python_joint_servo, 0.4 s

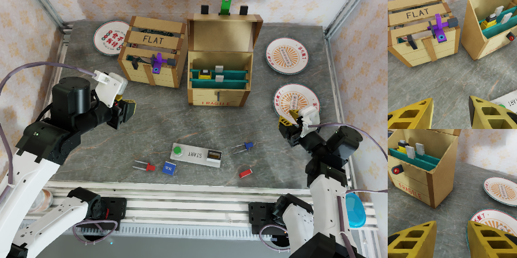R joints -28 56 19 7 -52 -30, 292 -306 152, 84 45 -31, 50 -86 8, 33. L joints -16 60 57 -38 8 6, 291 179 244, 66 -37 -65, -47 -88 3, 37. Camera 10 -29 844, 32 2 -95, 3 -100 -1
right.servo_j([-0.487, 0.977, 0.335, 0.114, -0.901, -0.523])
right.gripper.move(0.033)
left.servo_j([-0.281, 1.039, 1.003, -0.671, 0.135, 0.105])
left.gripper.move(0.037)

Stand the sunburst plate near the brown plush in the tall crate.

right.servo_j([-0.544, 1.063, 0.404, -0.027, -0.838, -0.306])
right.gripper.move(0.026)
left.servo_j([-0.277, 1.033, 0.994, -0.654, 0.139, 0.109])
left.gripper.move(0.036)
